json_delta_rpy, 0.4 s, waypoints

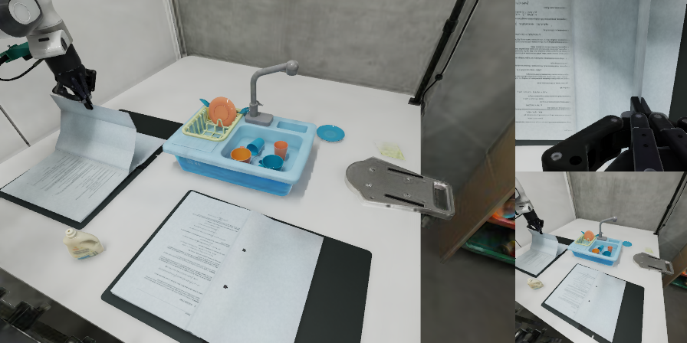R 673 352 168, 7 -1 -100, 100 3 7, 1. Camera 223 -369 559, 67 29 -69, 39 -92 0

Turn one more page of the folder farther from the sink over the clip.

{"arm": {"position": {"x": 21.2, "y": 9.7, "z": -18.8}, "rotation": {"roll": 0.5, "pitch": -0.1, "yaw": 2.1}, "grip": 0.17}}
